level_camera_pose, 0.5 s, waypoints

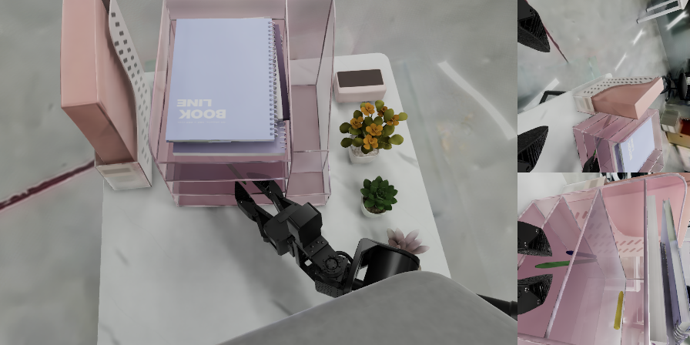R -27 790 334, -58 24 78, 80 0 60, 23. L -427 511 77, 21 59 78, 97 1 -26, 92. Camera 885, 0 91 41, 100 0 0
R493697334442524578580500560023 L393628269521559578597501474092

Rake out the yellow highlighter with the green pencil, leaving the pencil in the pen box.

R490700338439521576578501563024
